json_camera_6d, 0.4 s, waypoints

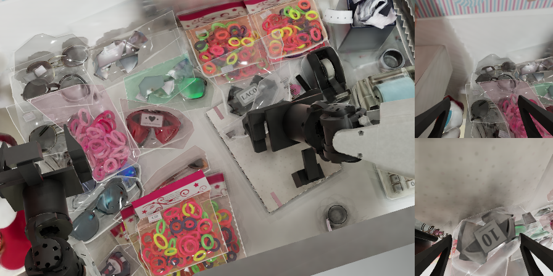R 105 -37 975, -39 -14 91, -90 29 -34, 88. L -254 5 868, -28 -78 56, 96 -26 11, 89. Camera 982, 0 -26 -96
{"right": {"position": [0.105, -0.037, 0.975], "rotation": [0.215, 0.947, 0.238, -0.896, 0.288, -0.337], "gripper": 0.088}, "left": {"position": [-0.254, 0.005, 0.868], "rotation": [-0.059, -0.572, -0.818, 0.959, -0.259, 0.112], "gripper": 0.089}}

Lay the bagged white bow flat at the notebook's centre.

{"right": {"position": [0.102, -0.037, 0.980], "rotation": [0.215, 0.947, 0.238, -0.896, 0.288, -0.337], "gripper": 0.090}, "left": {"position": [-0.253, 0.003, 0.867], "rotation": [-0.059, -0.572, -0.818, 0.959, -0.259, 0.112], "gripper": 0.089}}
